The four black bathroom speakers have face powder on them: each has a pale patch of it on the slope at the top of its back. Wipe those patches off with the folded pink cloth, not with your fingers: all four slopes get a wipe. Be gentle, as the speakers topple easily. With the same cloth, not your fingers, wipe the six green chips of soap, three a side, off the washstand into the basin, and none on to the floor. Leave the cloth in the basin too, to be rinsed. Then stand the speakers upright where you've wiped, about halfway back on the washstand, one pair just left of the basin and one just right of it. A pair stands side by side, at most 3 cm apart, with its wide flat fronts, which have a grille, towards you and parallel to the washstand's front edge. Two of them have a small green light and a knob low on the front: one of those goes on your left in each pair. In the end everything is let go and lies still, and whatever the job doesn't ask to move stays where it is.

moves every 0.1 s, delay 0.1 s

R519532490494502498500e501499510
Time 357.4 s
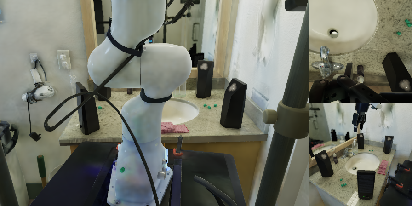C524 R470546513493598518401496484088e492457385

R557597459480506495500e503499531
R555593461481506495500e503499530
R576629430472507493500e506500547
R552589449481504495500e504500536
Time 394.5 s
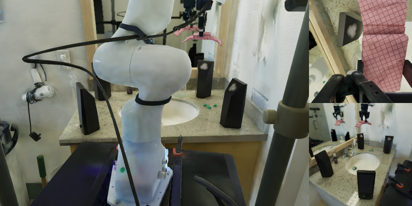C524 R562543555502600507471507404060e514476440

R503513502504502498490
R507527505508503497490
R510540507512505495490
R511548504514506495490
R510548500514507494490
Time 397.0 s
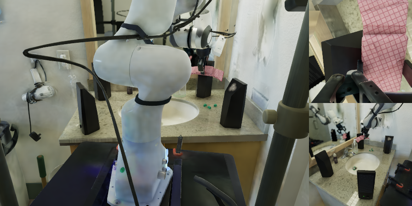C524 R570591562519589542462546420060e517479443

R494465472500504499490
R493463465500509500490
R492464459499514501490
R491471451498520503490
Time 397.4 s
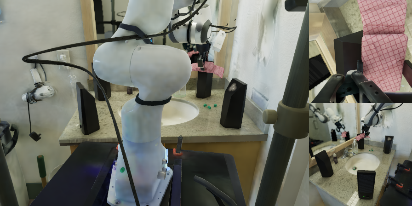C524 R569583559521588542459547422060e514475439

R490477447498524504490
R489481444498527504490
R489483443498529505490
R489484444499529505490
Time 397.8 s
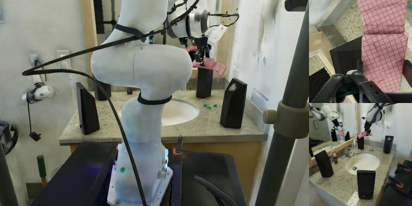C524 R568576550528590535442544432060e508469432

R489484444499529506490
R489484445500529506490
R489484445500529506490
R488485446500529506490
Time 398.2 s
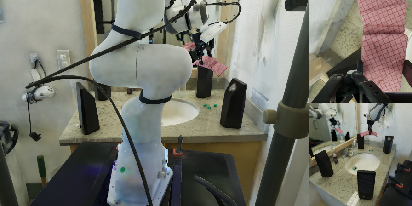C524 R566571538532591524423541450060e504464424

R487485446500529506490
R487486447500529506490
R486487447500528506490
R486487448499528506490
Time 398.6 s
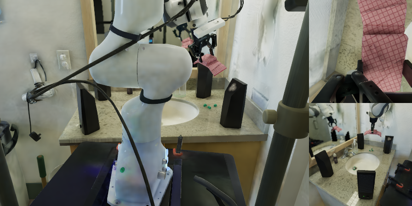C524 R565566527534593514411537474060e503461416

R486488448499528506490
R486488449500528505490
R485489450500528505490
R486494461500519504490
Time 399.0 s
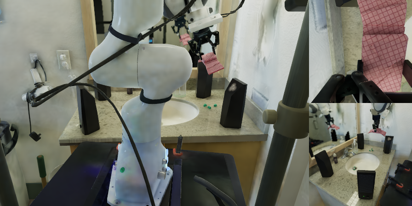C524 R564562515533594503405533500060e502459409

R486495464500518504490
R486497466500517504490
R486498467500517504490
R487500473500512504490
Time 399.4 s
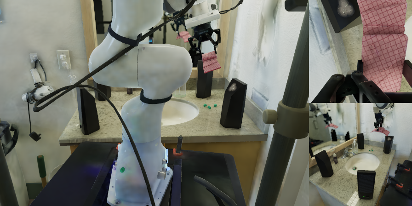C524 R562558507531595496407531518060e502458404

R487500475501510504490
R487501477501509504490
R487502477501509505490
R487502478501509505490
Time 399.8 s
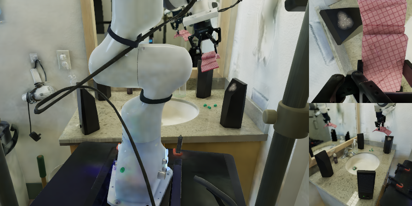C524 R562557503530595493409530528060e501458401

R487502478501509505490
R486503479501509505490
R485503480501508505490
R485505483501506505490
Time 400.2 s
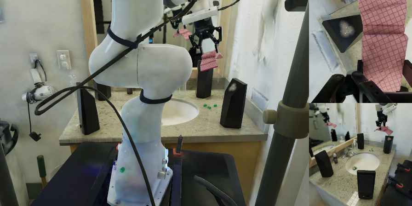C524 R562555500529595490411530535060e501457399

R486506486501504505490
R486507487501503505490
R487507488501502505490
R487507489501502505490
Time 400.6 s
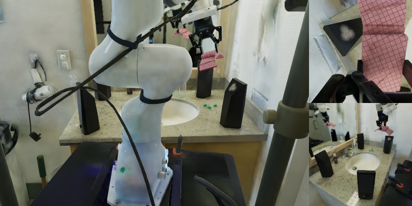C524 R562555499528595489412530537060e501457398

R487507489501502505490
R489506490501501504490
R492503493
R496501497
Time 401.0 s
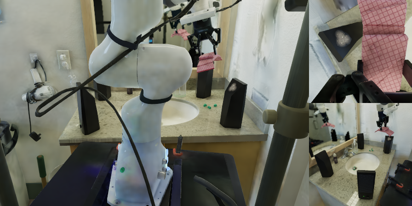C524 R559556496525596489412527539060e501457397

hold
hold
R501501503
R502501503
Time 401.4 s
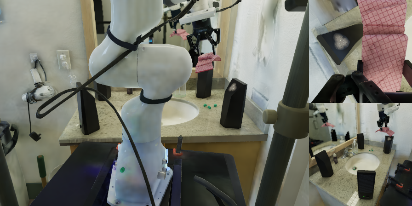C524 R558556495524597490412526539060e501457395

R502501503
R502501503
R502501503
R502501503
R502501503
R502501503
R502501503
R502501502
R501500502
R501499501
R501499501
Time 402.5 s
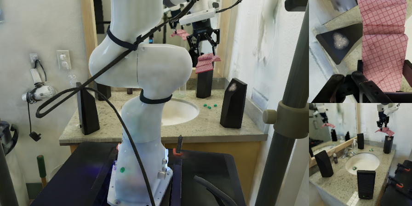C524 R558557496524597490412526539060e501457395

R501499501
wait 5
R510509495499494497490
R519519490499488495490
R527528485498484492490
R531535480498482491490
R530536479498480490490
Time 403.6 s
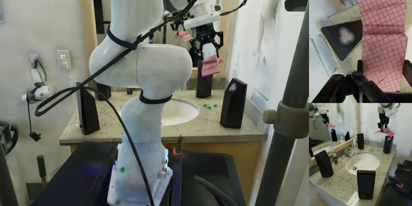C524 R564561495529595491409530530060e501457396

R528535479498480490490
R527534479498479490490
R526534480499479491490
R524533482499481492490
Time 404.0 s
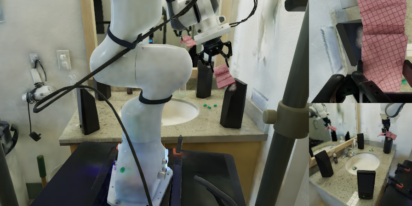C524 R574571490540592496409540511060e503457397

R522531484499484493490
R517527489499488495490
R515524494500492497490
R507521497500495499490
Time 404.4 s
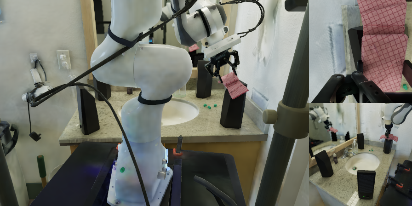C524 R582579486546589501411546498060e504458400

R502520498500497499490
R495521498
R490524497
R486528496
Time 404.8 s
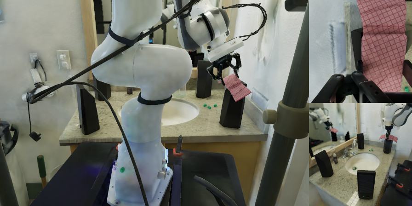C524 R584581487548588502412548495060e505458402

R482533496
R477537495
R472540494500500503490
R466537492499500504490
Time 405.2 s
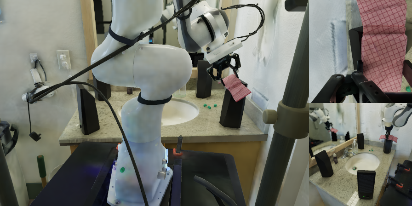C524 R583583487549587503413549495060e506458403

R464527492
R463504496
R461487497
R462483501501502502490
